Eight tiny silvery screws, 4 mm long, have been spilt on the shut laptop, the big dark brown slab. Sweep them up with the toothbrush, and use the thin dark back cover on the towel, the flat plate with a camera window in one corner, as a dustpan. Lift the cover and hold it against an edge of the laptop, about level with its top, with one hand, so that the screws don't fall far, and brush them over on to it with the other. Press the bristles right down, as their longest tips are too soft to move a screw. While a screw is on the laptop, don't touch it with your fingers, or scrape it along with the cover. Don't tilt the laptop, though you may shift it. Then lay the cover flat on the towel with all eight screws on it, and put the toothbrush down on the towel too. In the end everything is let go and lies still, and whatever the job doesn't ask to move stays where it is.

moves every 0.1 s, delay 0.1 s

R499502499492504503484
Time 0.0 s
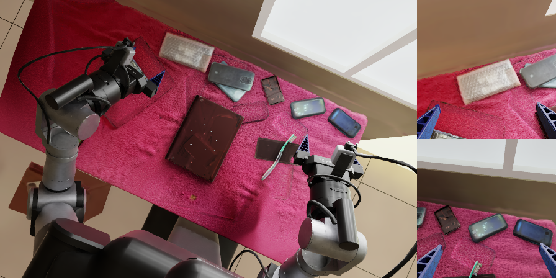C587 R579711262519558579597501476104e547707163 L460714317551559562578498437104e404699221

R499503498484507506484
R487513493477509508477e549480540
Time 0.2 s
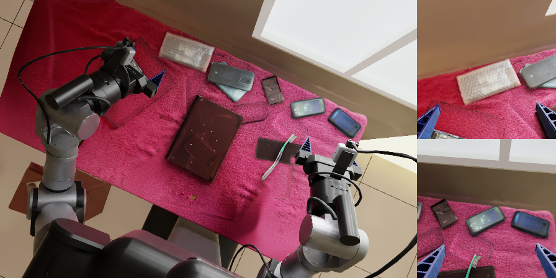C587 R578713260521571567594503467085e554704172 L460714317551559562578498437104e404699221

R479528484471511510484e617440521
R474542475466511509477
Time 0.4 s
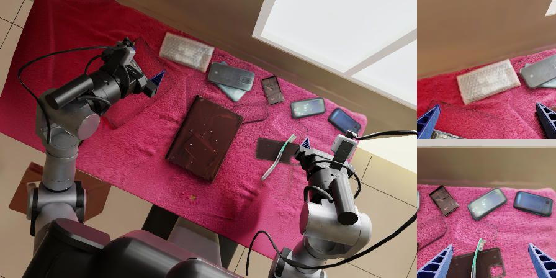C587 R574716260518579558593505464074e566699175 L460714317551559562578498437104e404699221

R474556462459516510484e580422537
R475566452463520508477e538454529
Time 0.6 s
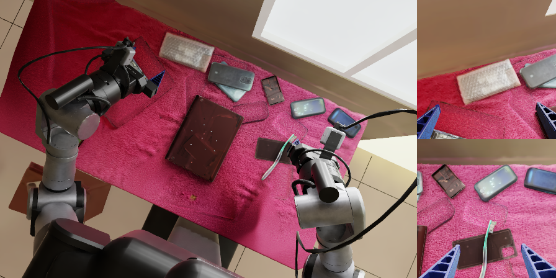C587 R565728253514594532588503452055e582685182 L460714317551559562578498437104e404699221

R477564453474520504484e505489513
R471555465494511499477
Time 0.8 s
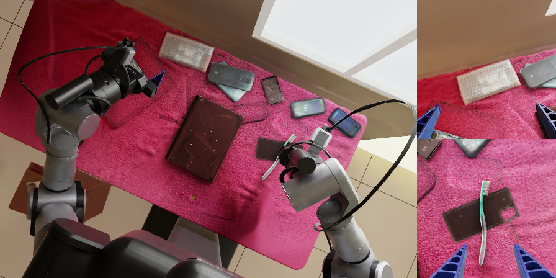C587 R561739245515598517582498443044e583684182 L460714317551559562578498437104e404699221

R468549473508507496484
R468543472509504497492
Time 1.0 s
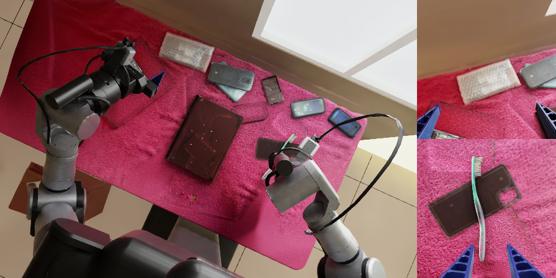C587 R556749241520595522578498437029e581689178 L460714317551559562578498437104e404699221

R471537475507503497500e491514478
R483520486504501498500e497505492
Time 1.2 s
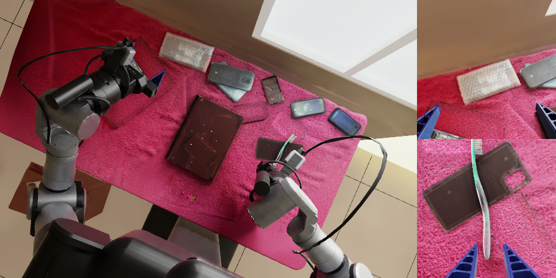C587 R549757235523593527576500435029e578692173 L460714317551559562578498437104e404699221

R493506493
hold
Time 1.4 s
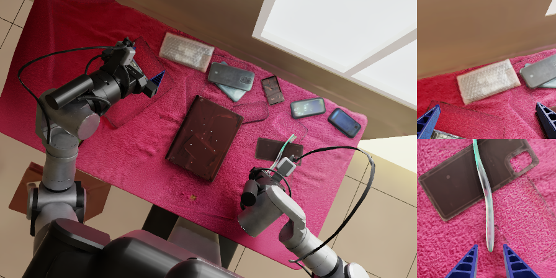C587 R549758235523593528576500435029e578693172 L460714317551559562578498437104e404699221

hold
hold
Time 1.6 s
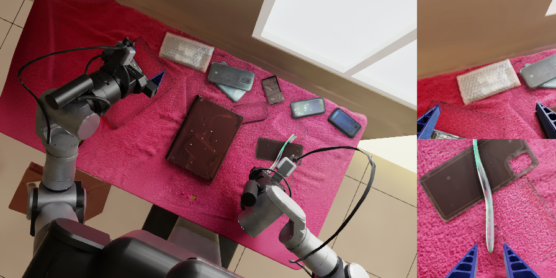C587 R549758235523593528576501435029e578693172 L460714317551559562578498437104e404699221

R500508499
R499516499
R500525496
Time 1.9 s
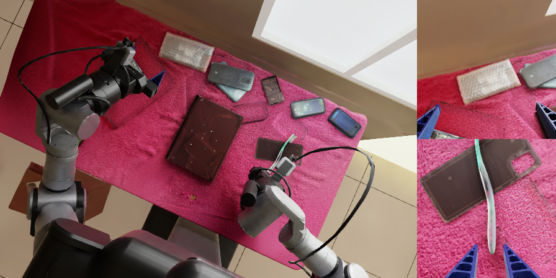C587 R549760235523593528576501435029e578693171 L460714317551559562578498437104e404699221

R499529497
R499522497
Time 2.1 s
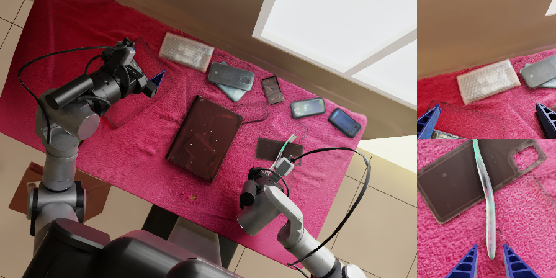C587 R549766235523593529576501435029e577694170 L460714317551559562578498437104e404699221

R499514498
R499507499499499500478 L500500499493504498489
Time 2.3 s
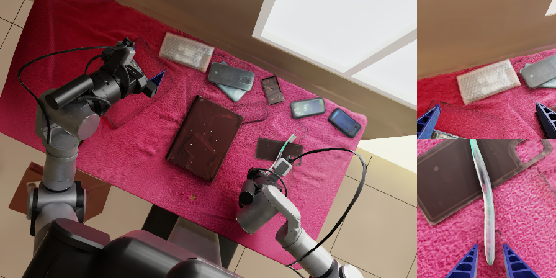C587 R548769234523593528576501435029e576694170 L460714317551559562578498437104e404699222

R500503498499499500478 L501500499487507496489
R499501500500500500483 L505503496482509497484
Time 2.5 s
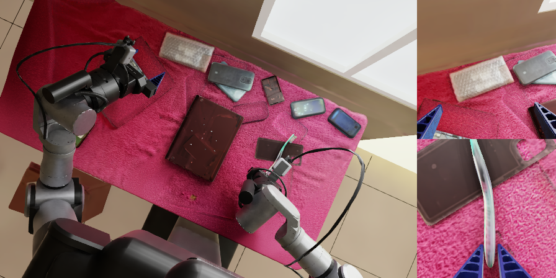C587 R548770234523593528576500436010e576695170 L462715316558565549572487432091e402696229

R500501500500500500490 L514509487477512498489
R499500500500500500491e504497503 L525516476473514499484
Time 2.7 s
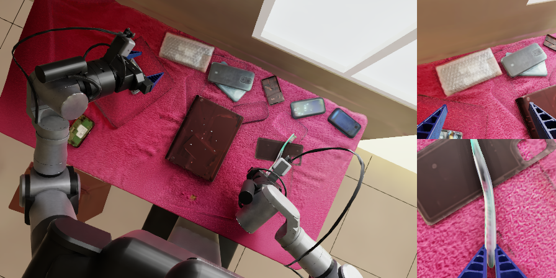C587 R548769234523593528576500436010e576694170 L464716313562570536567477430084e403693235

R499499499500500500491e504496504 L533520468471515501488
R497491501501499502491 L541524460470516503483
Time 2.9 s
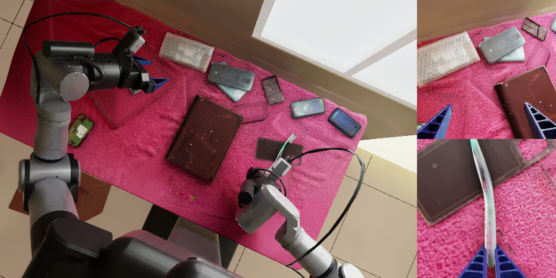C587 R548770234523593528576500436010e577694170 L471721306564576513559462429073e407690243

R494483503503500505491 L544525458470516504489e528481538
R483479509509499513491 L548527454472514504484e531486530
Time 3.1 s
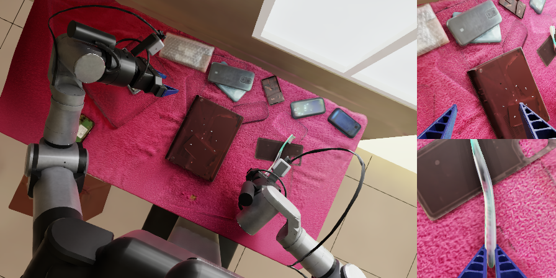C587 R546765235517593532577508437010e579692168 L483727295562577483551445434060e414686252

R472480511513499521491 L546530454475512505489
R464483511516498527491 L550530450482505503484
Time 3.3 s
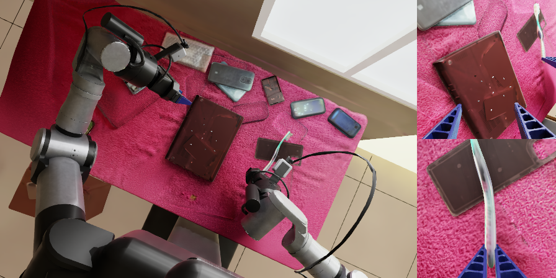C587 R538762238500591542575528440010e582690161 L493733285558575467549436441050e422686255

R460485513518498530491 L551529452488498501488
R466489509516499526491e501495461 L549529452494493498483e505525474
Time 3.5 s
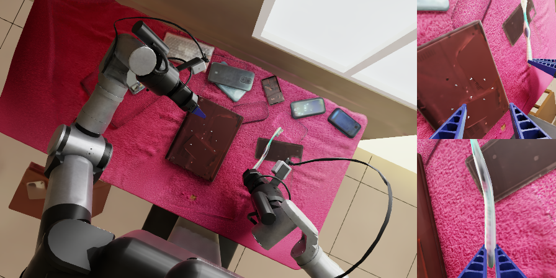C587 R531759240484584551569547445010e584689155 L501738277558573463550433446042e425689252

R472491508513499522491e497498471 L548528454498488497488e497528465
R483495505508500515491 L543526455501487495489
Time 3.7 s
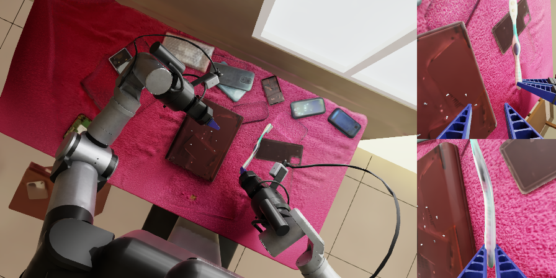C587 R524757242469574559561563452010e584688149 L511744268562571468554431452031e426695245

R492498504505501508491 L542523458502487494494
R497499502502500504491 L535519463501489496500
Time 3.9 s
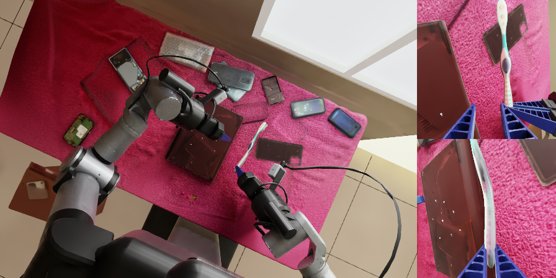C587 R522756243464570562556569455010e583688146 L522750258569569477556429457026e426702234

L531516467500491497500
L517509482500495498500
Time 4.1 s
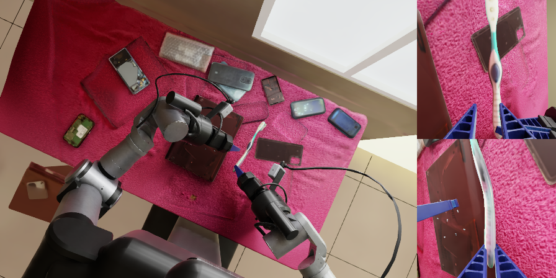C587 R522756243464569562556570455010e583688146 L527753254571568481557429460026e427704229

L504502492
hold
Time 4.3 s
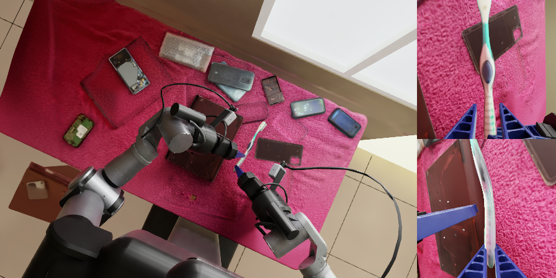C587 R522756243464569562556570455010e584688147 L528753252572567481557428461026e428705227

hold
hold
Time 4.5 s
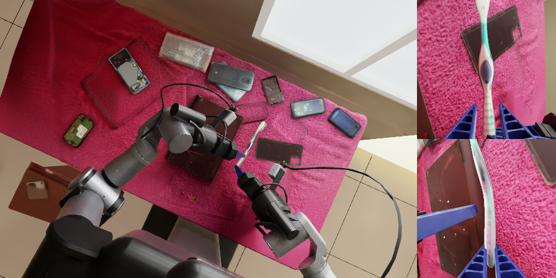C587 R522756243464569562556570455010e584688147 L528753252572567482557428461026e428705227

hold
L503503500499500500500
L506505500498499499500
L509505498498498498495
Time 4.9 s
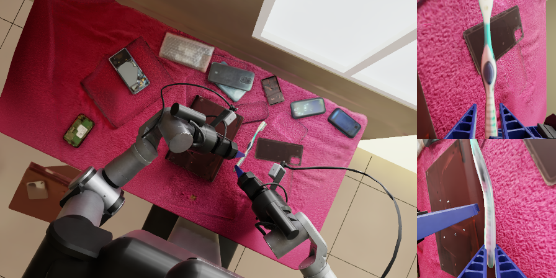C587 R522756243464569562556570455010e584688147 L529754252573566482557427462025e429706226

L509505497498498497495
L505504498499500498486e495497507
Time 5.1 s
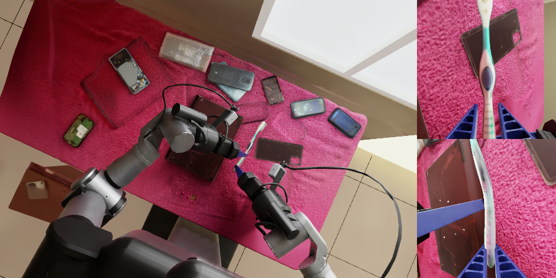C587 R522756243464569562556570455010e584688147 L531755251574564482556425464019e429705227

L501502498499500500488e493495511
L500502499500500501484
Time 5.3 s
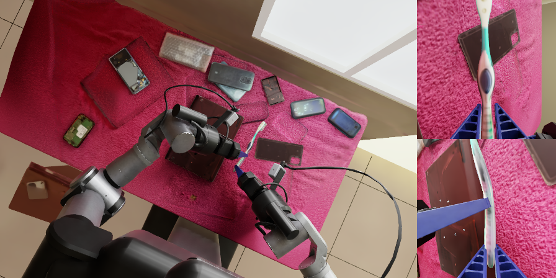C587 R522756243464569562556570455010e584688147 L531756252574564482556425464011e428705227

L501500498500501500489
L501500499500501500491
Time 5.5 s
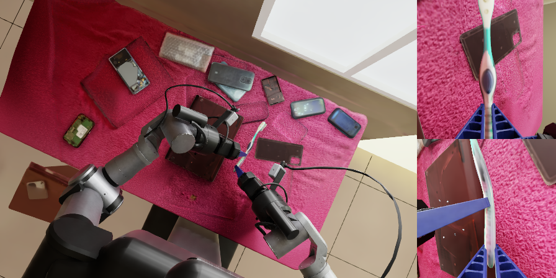C587 R522756243464570562556570455010e584688147 L531756251574565482556425464009e428705228

L501500499500500500491
R499500500500500500522 L501500499500500500492
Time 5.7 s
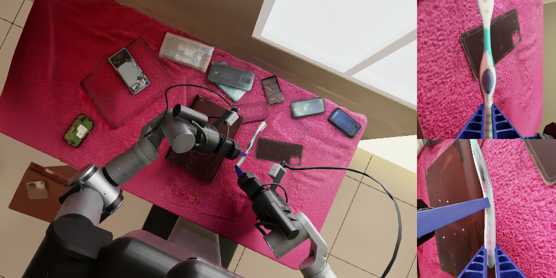C587 R522756243464570562556570455010e584688147 L531756251574565482556425464009e428705228

R499499500500500500522
R500498499500500500522 Le496497506
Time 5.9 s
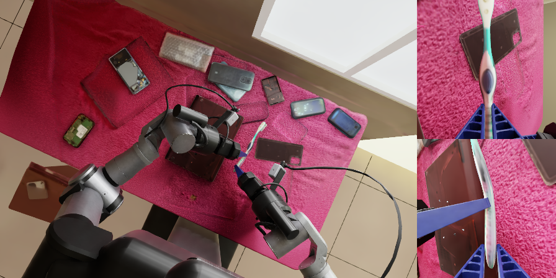C587 R522756243464570562556570455029e584688147 L531756251574565481556426464009e427705229

R501497498500500500508 Le495497507
R504495494500500499509
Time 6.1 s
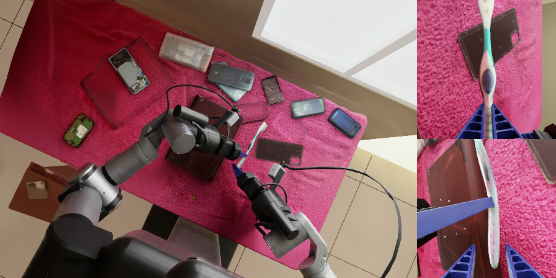C587 R522755243464569562556570455037e584687146 L531756251574565481556426464009e427704229

R505493492500500499507
R504495495
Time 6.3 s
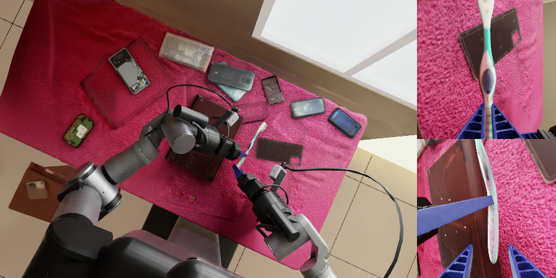C587 R523754241464569562556569455042e585686145 L531756251574565481556425464009e427704230

R502498498
hold
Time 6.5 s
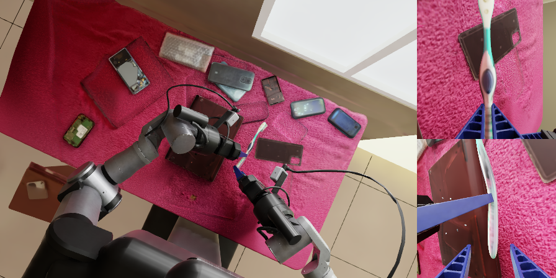C587 R523753241464569562556569455043e585686145 L531756251574565481556425464009e427704230

hold
hold
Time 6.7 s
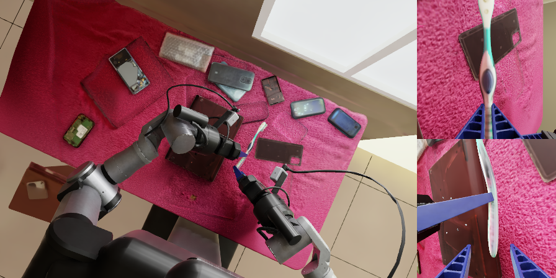C587 R523753241464569562556570455043e585686144 L531756251574565481556425464009e427704230

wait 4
R506494495498502501500 L498500501
R512488490497503501500 L497500502501501500492
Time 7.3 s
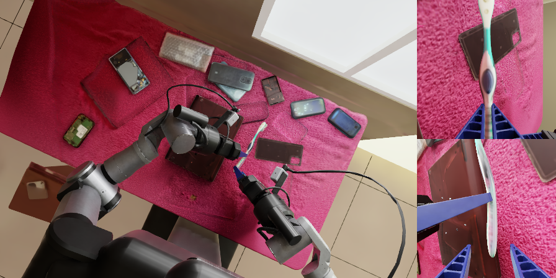C587 R524753240465570562555569453043e586684144 L531756251574565481556425464009e426704230

R523491497489509504512 L485499504506508503492
R532496505481515507512 L474498507511514506492
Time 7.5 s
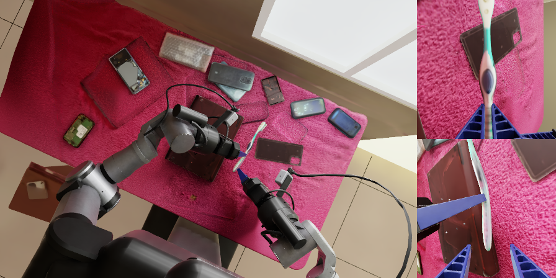C587 R528751237465574558550567444049e589682144 L528756252572567480555428459009e425703232

R543501518476520507518 L461497510519521509492
R546508523472523509512 L452497509524528512492
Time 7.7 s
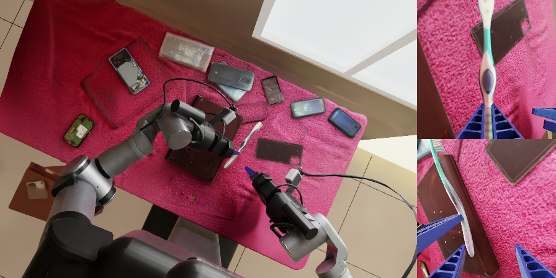C587 R536751239468582547536557426060e591680151 L520756254564574479552438442009e421700237

R547509527472524509517 L448497511525530513492
R548509527471524509512 L449496511525530512492
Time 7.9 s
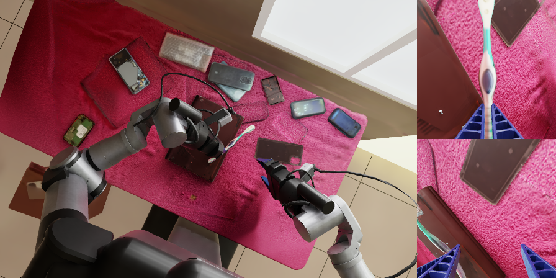C587 R546754243469589534518541410071e592679161 L509755256552583481542455421009e416695242

R546508526472523509516e491502554 L448496511525530512492
R545508525474523508511e485500557 L448496510525530513492
